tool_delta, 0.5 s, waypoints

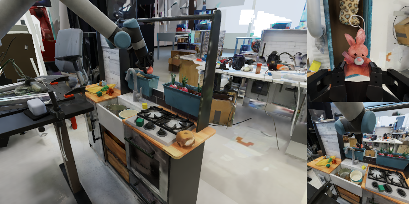R -31 235 1073, 31 91 26, 68 -41 61, 37. Camera 451, 0 39 92, 100 0 0

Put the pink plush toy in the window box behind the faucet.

R501492537516500501463
